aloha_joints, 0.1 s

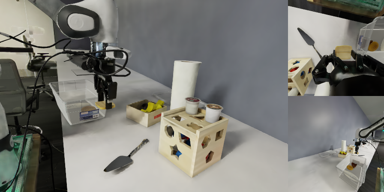R joints 2 -31 -6 -157 -3 127 -10, 353 -18 120, -2 3 -100, -18 98 3, 65. Camera 209 -628 359, 42 85 -31, 90 -43 5
[0.042, -0.536, -0.106, -2.747, -0.046, 2.216, -0.182, 0.75]

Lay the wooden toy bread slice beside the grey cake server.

[0.013, -0.436, -0.124, -2.798, -0.083, 2.383, -0.190, 0.30]
